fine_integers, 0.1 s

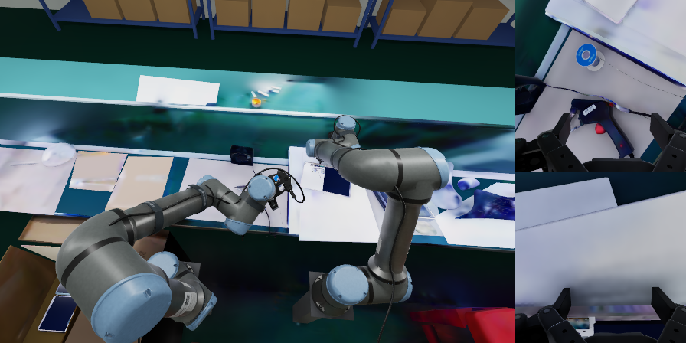R 624 -352 13, -1 0 -100, -16 -99 0, 88. L 338 -37 181, 47 -11 -88, -78 -52 -35, 87. Camera -186 -10 1079, 57 2 -82, 7 -100 2
62389,-35177,1302,-31312,2504,84,8752,33829,-3695,18051,-25140,14599,-7094,8701

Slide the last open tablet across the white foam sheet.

60760,-35054,1542,-31253,3001,36,8760,33836,-3690,18065,-25141,14594,-7102,8760
